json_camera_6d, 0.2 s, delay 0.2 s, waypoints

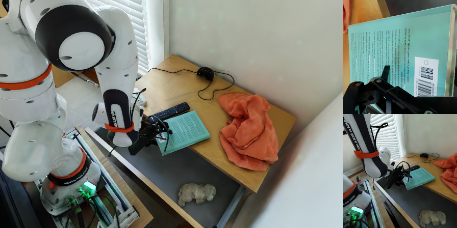R -28 114 915, 72 35 60, -65 64 40, 85. Camera 807, 1 -59 -80
{"arm": {"position": [-0.028, 0.114, 0.915], "rotation": [0.243, 0.685, -0.687, -0.655, 0.638, 0.405], "gripper": 0.085}}

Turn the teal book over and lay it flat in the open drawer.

{"arm": {"position": [-0.027, 0.112, 0.913], "rotation": [0.247, 0.684, -0.687, -0.654, 0.640, 0.402], "gripper": 0.032}}
